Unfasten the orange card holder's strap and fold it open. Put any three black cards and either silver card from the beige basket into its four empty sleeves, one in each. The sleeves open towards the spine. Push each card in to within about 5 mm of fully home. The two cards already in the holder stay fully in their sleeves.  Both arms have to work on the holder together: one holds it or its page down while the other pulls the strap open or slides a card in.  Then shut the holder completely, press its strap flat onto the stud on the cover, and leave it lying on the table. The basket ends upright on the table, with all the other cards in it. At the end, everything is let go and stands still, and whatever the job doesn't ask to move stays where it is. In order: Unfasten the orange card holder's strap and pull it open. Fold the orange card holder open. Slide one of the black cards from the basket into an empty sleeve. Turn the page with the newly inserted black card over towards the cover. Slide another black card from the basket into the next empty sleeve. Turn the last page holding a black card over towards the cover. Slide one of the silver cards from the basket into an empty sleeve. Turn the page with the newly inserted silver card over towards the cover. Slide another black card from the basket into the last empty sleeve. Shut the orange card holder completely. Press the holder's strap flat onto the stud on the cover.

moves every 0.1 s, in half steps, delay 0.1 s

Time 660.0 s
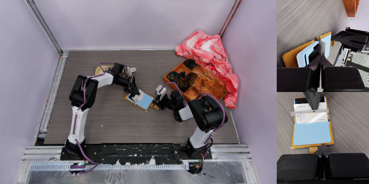C561 R517738366426538556560500580000 L498735376588547491544413476000

L504504495
L503504493
L501504494
L501504497
hold
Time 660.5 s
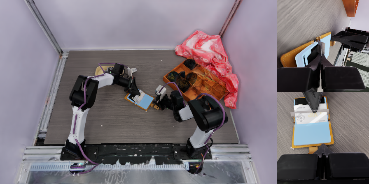C561 R517738366426538556560500580000 L498735375588546491543413476001

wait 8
L497504499
L498504497
L498506497
L498506497
L498506497
L498506497
L498506497
L498506497
L498506497
L498506497
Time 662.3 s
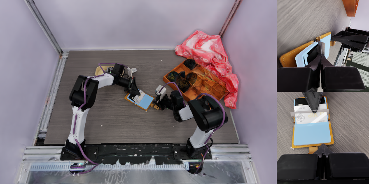C561 R517738366426538556560500580000 L498735375588546491543413475000

L498506497
L498504497
L498504497
L499504498
L499504498
L499504498
L499504498
L499504498
L501504497
L502504496
L502504496
L504504495499500498500
L505504497
L507504496
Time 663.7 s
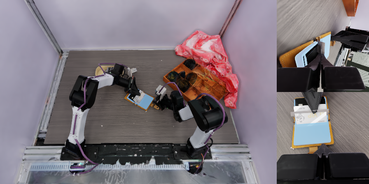C561 R517738366426538556560500580000 L498735375588546491543413475000

L505504497
L504504495
L505504497
L505504497
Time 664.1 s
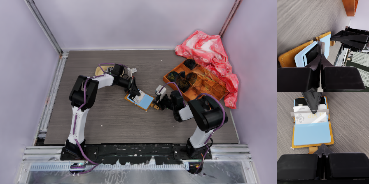C561 R517738366426538556560500580000 L498735375588546491543413475000

L505504497
L505504497
L505504497
L505504497
L503504498
L503504498
L503504498
L503504498
L505504497
L507504496496500498500
L507504496
L508504495
L508504495496500498500
L508504495495500496500
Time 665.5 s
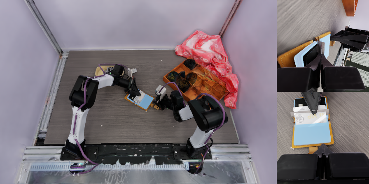C561 R517738366426538556560500580000 L499735374589545491542412476000

L509504496
L508504497
L506504498
L506504498
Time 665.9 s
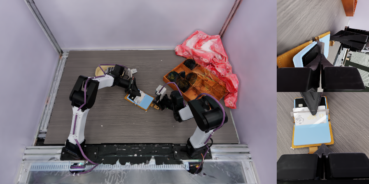C561 R517738366426538556560500580000 L499735374589545491542412477000

L504504500
L503504501
L501504502
L499504503
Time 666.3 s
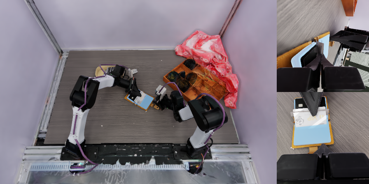C561 R517738366426538556560500580000 L500736373589544490541412477000

L499504503
L499502503
hold
hold
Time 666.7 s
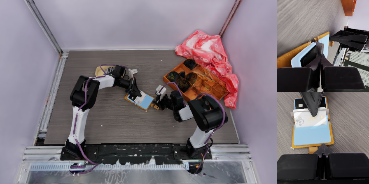C561 R517738366426538556560500580000 L500736373590543490540411477000

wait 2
L501502502
L503502501
L504502500499500498500
L504502500498500497500
L506502498497500495500
L508502497498500494500
L506502498
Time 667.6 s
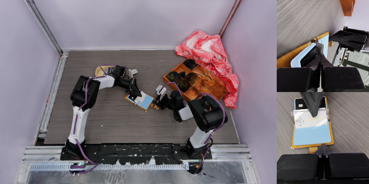C561 R517738366426538556560500580000 L501736373590542489539410480000

L503502498
L503502498
hold
hold
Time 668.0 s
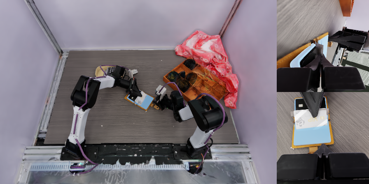C561 R517738366426538556560500580000 L501736373591541489538410480000

hold
hold
hold
hold
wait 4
